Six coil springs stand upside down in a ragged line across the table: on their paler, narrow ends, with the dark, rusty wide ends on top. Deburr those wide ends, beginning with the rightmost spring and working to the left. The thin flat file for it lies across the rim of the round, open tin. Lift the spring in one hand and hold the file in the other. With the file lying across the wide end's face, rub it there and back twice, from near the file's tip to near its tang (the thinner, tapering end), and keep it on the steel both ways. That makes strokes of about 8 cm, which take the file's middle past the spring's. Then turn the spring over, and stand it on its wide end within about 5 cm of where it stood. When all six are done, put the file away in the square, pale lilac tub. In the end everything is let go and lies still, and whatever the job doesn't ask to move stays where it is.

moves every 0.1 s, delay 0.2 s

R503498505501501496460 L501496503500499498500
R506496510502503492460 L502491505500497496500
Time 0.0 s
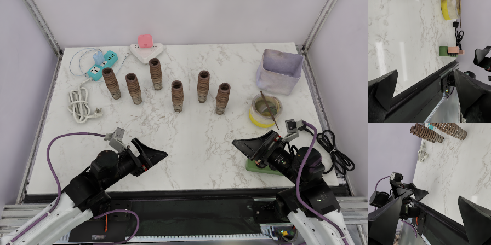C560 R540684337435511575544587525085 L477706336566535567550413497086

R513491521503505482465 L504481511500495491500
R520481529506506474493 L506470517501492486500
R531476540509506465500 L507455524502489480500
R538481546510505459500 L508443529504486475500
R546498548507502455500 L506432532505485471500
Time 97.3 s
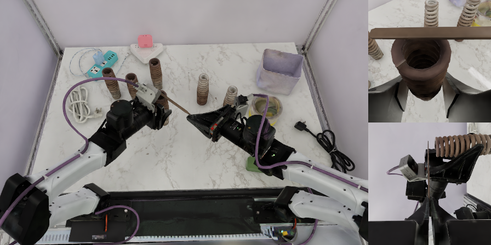C560 R502664348424502565501600499003 L482687373562522575577500437047

R500496500
R500496500
R500497499
R500498499
R500498499
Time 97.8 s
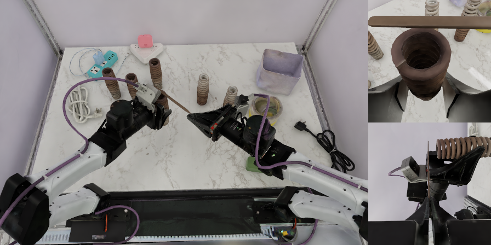C560 R502663349425501566501600500003 L482687374561522576578500437047

R500498499
R500498500
hold
R500498500
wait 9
R499504498
R498509497
R498521497498500498498
R498535497495500494498
R500552499492501489498
R501562500489501485498
R502556499490501486498
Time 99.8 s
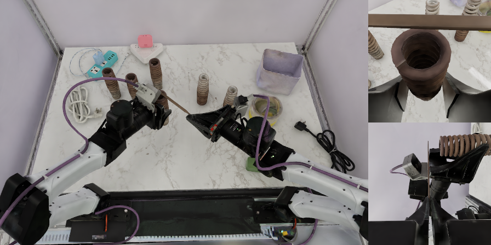C560 R502664348424499565500600501003 L482687374561523576578500437047

R502550499491501487498
R500547501491501488498 L501498501
R497545504491501488498 L501496501
R488543511492501489498 L501495501
R481539518493501490498 L501493501
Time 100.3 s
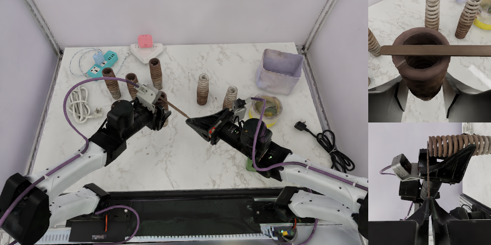C560 R501669348424504565503600498003 L482689373560525576578500438047

R473535526493501491498 L502491501503501498490
R469530530494501492498 L502491502503501498490
R470530530494501492498 L502491501503501498490
R471529528494501492498 L503491501503501498490
R479529521494501492498 L503491501503501499490
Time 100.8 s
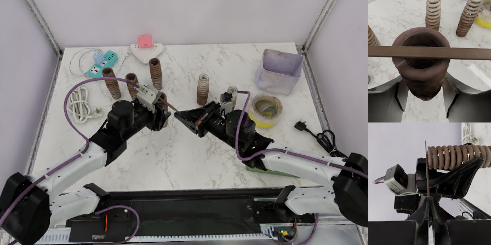C560 R491670356424505565504600498003 L482690373560526576578500438047

R486530515494501492498 L502492501503501499490
R498534505494501491498 L501493501
R506537498493501490498 L501494501
R517539488492501489498 L501495500
R526541480491501489498 L501496500
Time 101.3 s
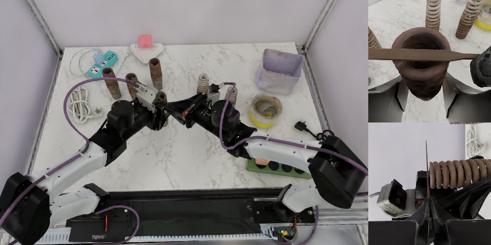C560 R483670363424504565503600498003 L482689374560525576578500438047

R537543470491501488498 L500496501
R541545466490501487498 L499497501
R540547468490501486498 L499498501
R537549470489501486498 L498499501
R529550477489501486498 L498500501
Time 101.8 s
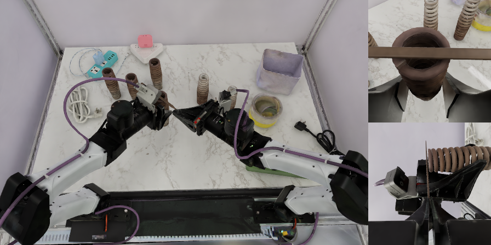C560 R493669355424503565503600499003 L483688373562523575577500436047

R522551483489501486498 L498501501
R509548493490501487498
R500544501490501488498 L498502501
R489543511491501489498 L498502501
R480542519491501489498
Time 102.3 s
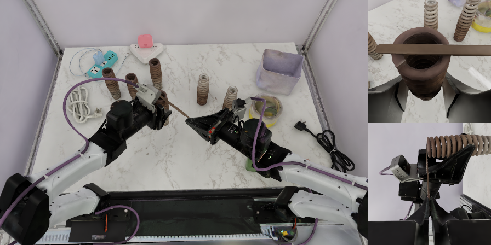C560 R501668348424503565503600499003 L483687373562522575577500437047

R472538526492501490498
R468533530493501491498 L502499499
R470534529493501491498 L502498499
R472533528493501491498 L502497500
R479532521493501491498 L502496500
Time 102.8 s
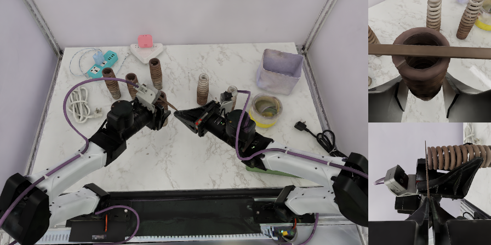C560 R493670355424503565503600498003 L482688374560524576579500438047

R486532515494501492498 L502496500
R498535505493501491498 L503496500
R506539498492501490498 L502496500
R517540488491501489498 L502496500
R526541480491501488498 L502496501
